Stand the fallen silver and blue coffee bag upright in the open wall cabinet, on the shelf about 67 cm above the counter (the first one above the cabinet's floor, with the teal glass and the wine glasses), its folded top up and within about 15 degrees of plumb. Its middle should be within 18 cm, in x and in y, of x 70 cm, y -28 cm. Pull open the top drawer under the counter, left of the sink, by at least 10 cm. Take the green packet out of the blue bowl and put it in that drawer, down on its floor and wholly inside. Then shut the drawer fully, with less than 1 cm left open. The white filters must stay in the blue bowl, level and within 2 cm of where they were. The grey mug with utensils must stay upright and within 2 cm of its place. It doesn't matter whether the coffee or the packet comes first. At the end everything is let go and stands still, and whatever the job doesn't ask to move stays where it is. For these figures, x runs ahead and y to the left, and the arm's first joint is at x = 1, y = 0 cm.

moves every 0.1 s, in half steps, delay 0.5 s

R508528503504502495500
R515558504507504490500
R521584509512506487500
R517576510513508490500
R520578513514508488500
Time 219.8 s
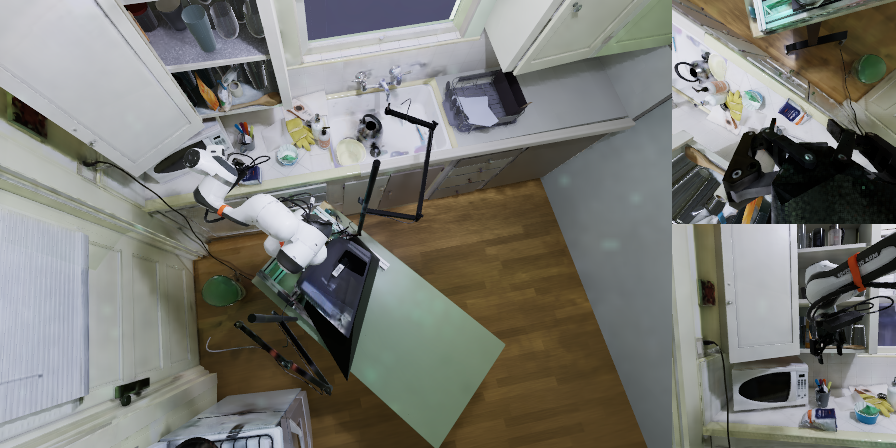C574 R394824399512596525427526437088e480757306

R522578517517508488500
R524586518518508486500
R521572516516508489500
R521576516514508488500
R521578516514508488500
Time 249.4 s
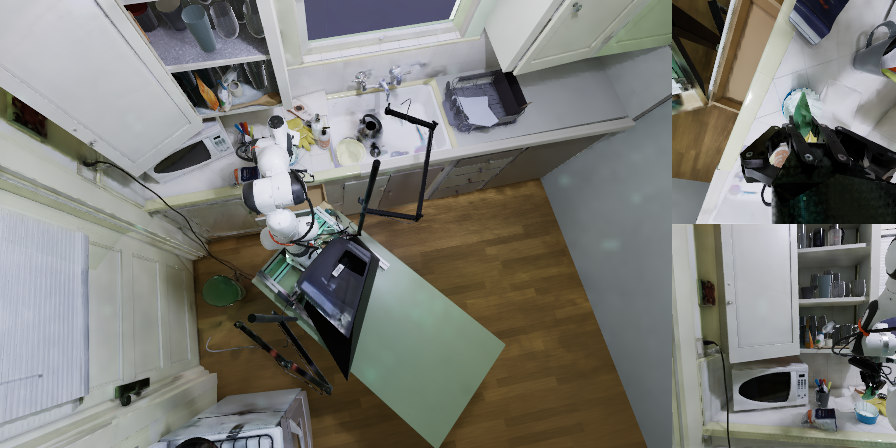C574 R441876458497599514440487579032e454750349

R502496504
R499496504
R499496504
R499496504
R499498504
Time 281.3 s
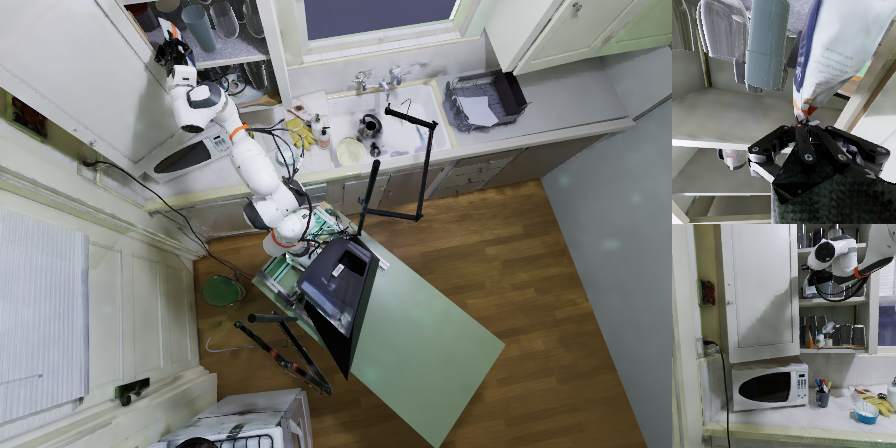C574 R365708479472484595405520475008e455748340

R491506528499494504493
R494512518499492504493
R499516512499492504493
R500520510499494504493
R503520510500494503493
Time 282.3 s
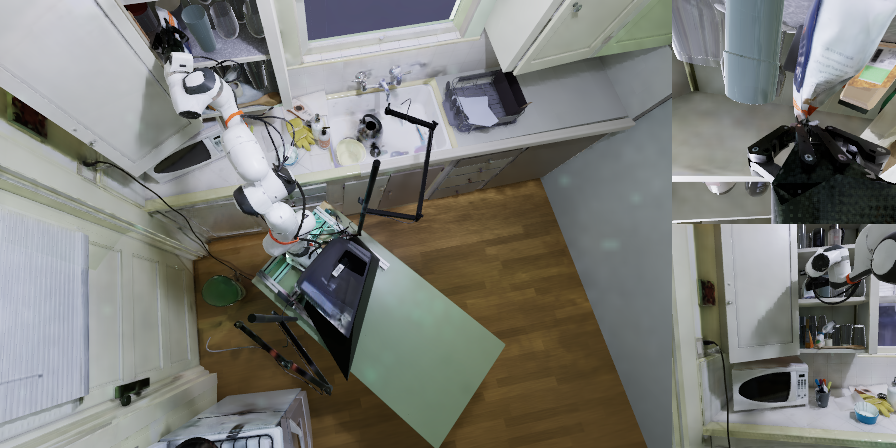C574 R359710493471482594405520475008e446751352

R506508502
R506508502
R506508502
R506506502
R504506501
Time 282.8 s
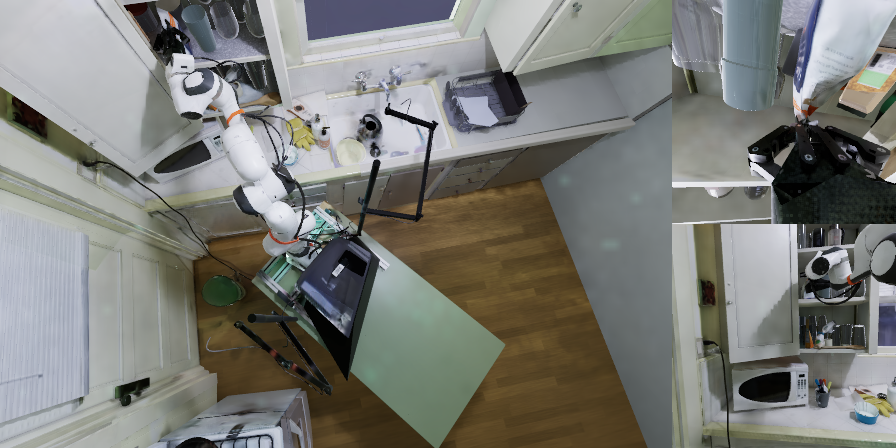C574 R359712494471481594405520475008e445751353

R502506501
R498506499
R498506499
R498506499
R498504499500500500527
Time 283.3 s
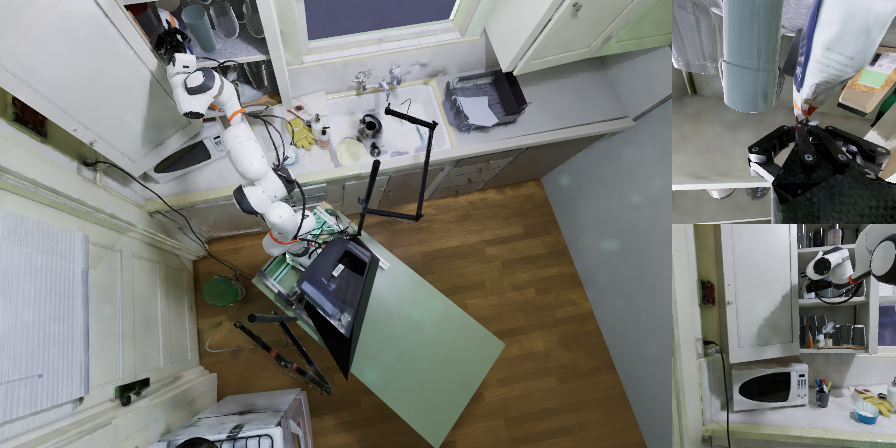C574 R359712494470481593406519473008e445751353

R500504497500500500527
R501502496499500502526
R502502497499500502517
R504502498499500502508
R505502496
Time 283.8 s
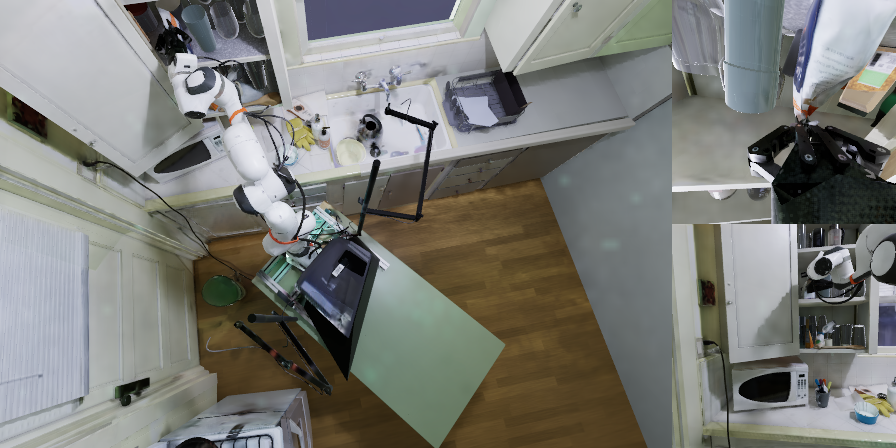C574 R360712494469481593406519473008e446751353

R514502468
R523502440
R528502426
R538500411496502499500
R546500402493504500500
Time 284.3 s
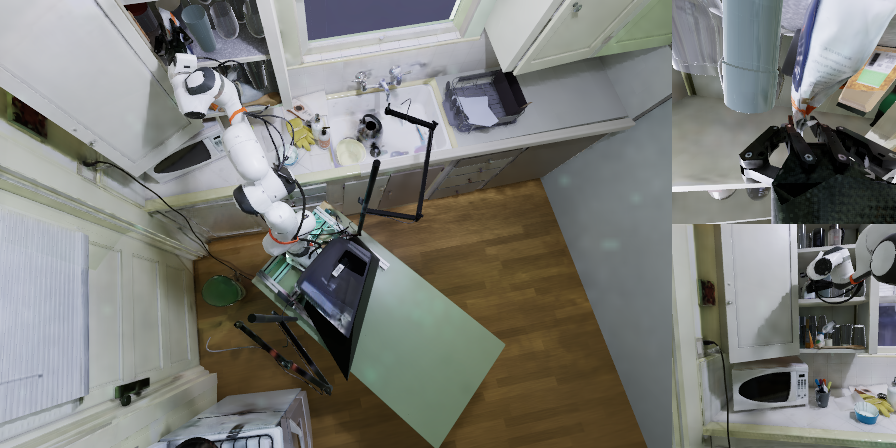C574 R360713494469481593406519473035e446751352

R545506411493506500500
R547506408488508496500
R546508412484508495500
R544508418482508494500
R537514441486508495500
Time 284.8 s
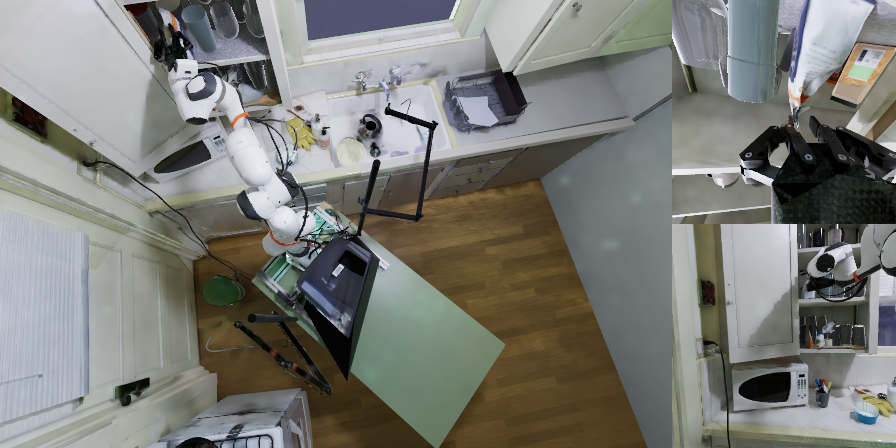C574 R361711485467481592406518470035e450749346

R535516451486508492500
R530518460485506494500
R527516465485506494500
R524516468486506495500
R523516473489506494500
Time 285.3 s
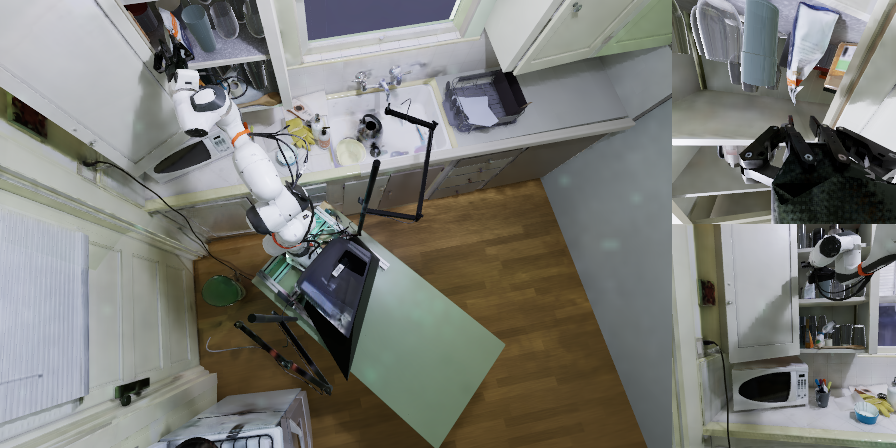C574 R366707470467486593406516469035e459748334

R522518481489504494500
R520518483489504494500
R520518483489504494500
R520518483489504494500
R520516483489504494500
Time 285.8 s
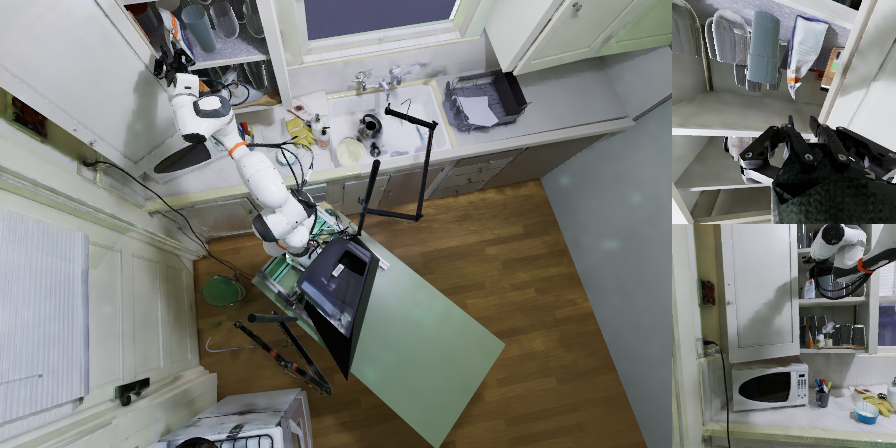C574 R368706463467491594406516469035e464749328

R520518490491504496500
R519520494491504496500
R517522500492504497500
R516522502492504497500
R513520502492504497500
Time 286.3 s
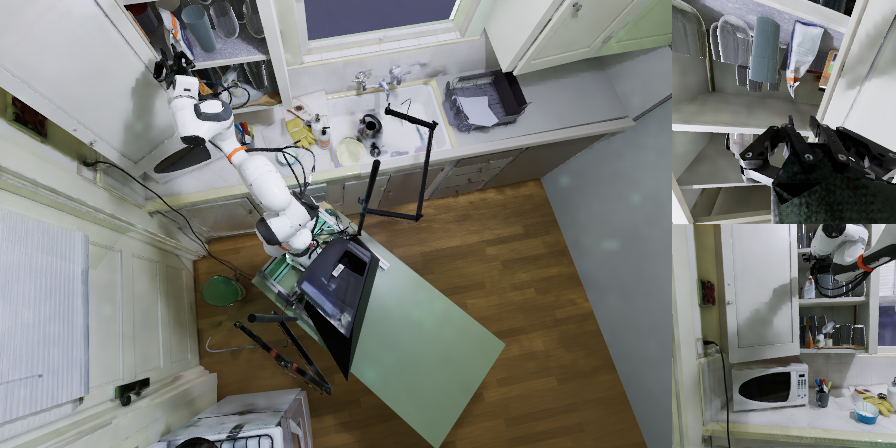C574 R369705459467494594406516469035e466749326

R513520502492504497500
R512516501494502495500
R508510499
R506506499
hold
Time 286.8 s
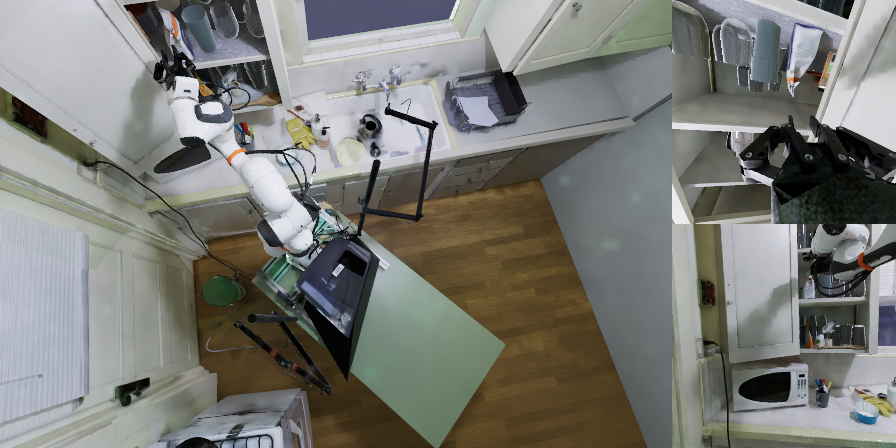C574 R370706458468495595406516469035e467749325

hold
hold
hold
hold
hold
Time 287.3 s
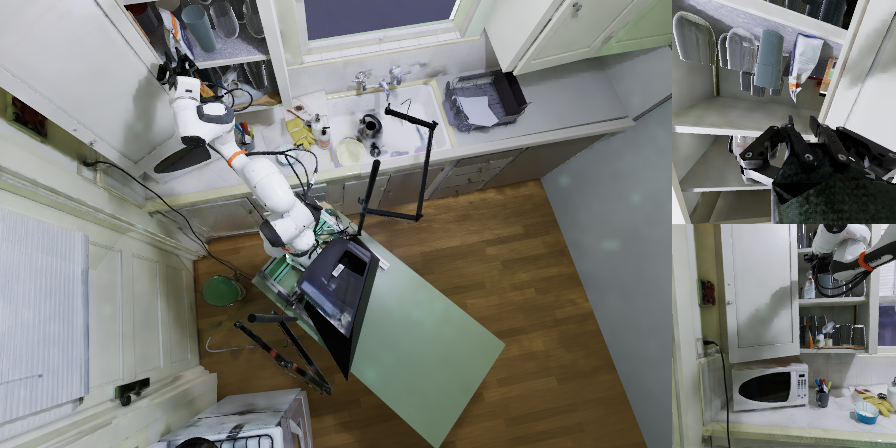C574 R372708458469499595406517470035e469750325

hold
hold
hold
hold
hold
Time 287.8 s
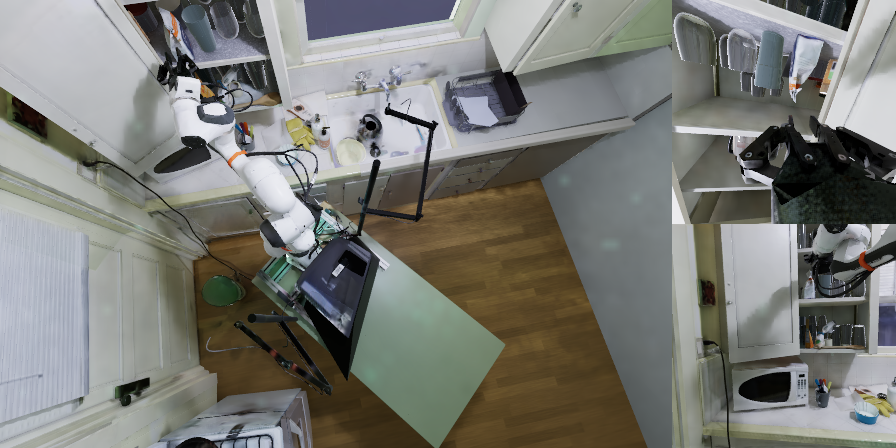C574 R372708458469499595406517470035e469750325

hold
hold
hold
hold
hold
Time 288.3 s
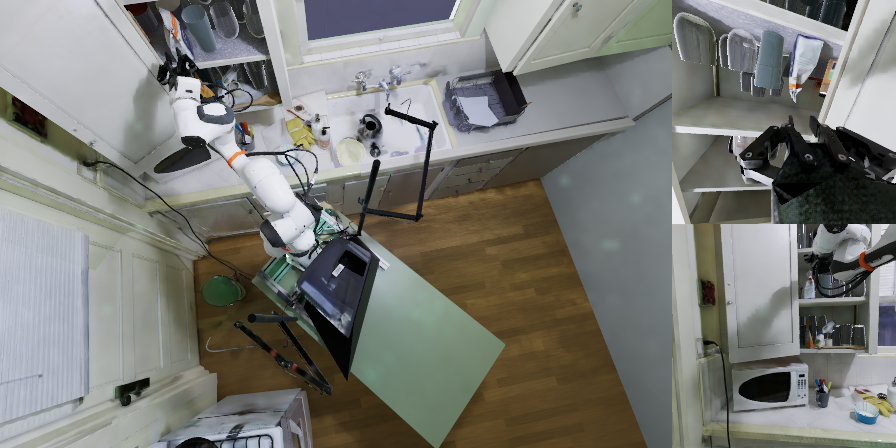C574 R372708458469499595406517470035e469750325

done
